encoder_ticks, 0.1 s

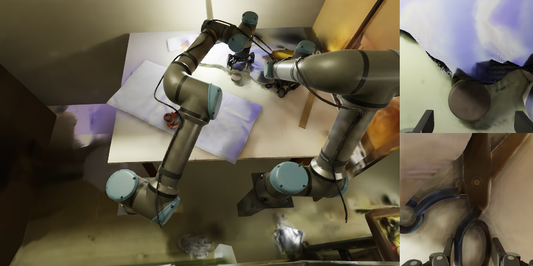R joints -94 -117 -108 -46 91 9, 556 -476 15, 0 0 -100, -23 -97 0, 44. L joints -119 -152 -33 -86 90 -32, 686 -230 75, 0 0 -100, 5 -100 0, 88. Camera -193 23 980, 46 -1 -89, -4 -100 -1
977,718,821,1522,3084,2150,44,691,319,1669,1066,3074,1680,88

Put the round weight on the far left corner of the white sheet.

961,752,766,1542,3083,2131,4,691,319,1669,1066,3074,1680,88
